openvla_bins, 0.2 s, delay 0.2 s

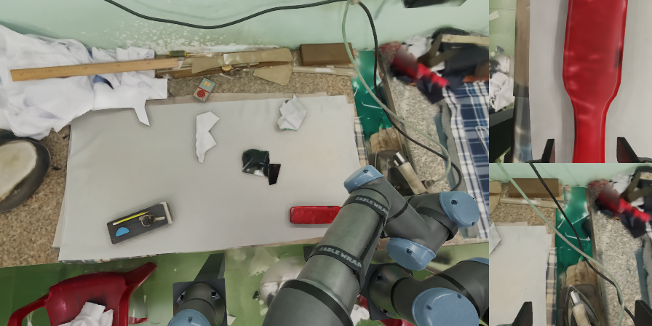R 526 -54 461, -6 -30 95, 100 -6 5, 88. L 369 165 796, -24 23 94, -13 -97 20, 56. Camera 850, 4 -21 -98

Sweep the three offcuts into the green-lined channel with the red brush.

128 128 128 128 128 128 255 128 127 127 128 128 128 46
